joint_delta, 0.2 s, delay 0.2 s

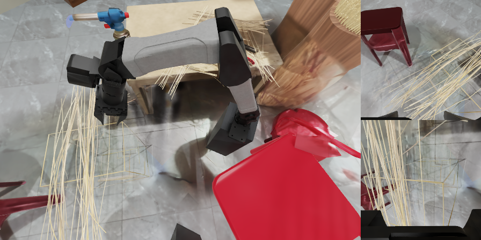R joints 25 120 107 -52 -3 85, 431 -44 134, 35 23 -91, -78 -46 -42, 40. L joints -1 72 72 -41 0 1, 339 299 240, 76 -1 -65, -3 -100 -1, 74. Camera 141 29 608, 15 -35 -93, -91 -41 0

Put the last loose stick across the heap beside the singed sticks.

R543647672409522531501
